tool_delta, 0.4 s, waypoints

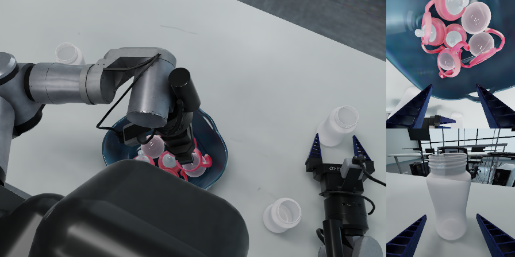R 349 984 298, 5 13 99, 100 2 -5, 89. L -11 907 263, 15 99 -7, -15 9 99, 74. Camera 1037, 0 95 31, 100 0 0

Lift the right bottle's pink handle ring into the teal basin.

R503500483500500500501 L496499473500500500502
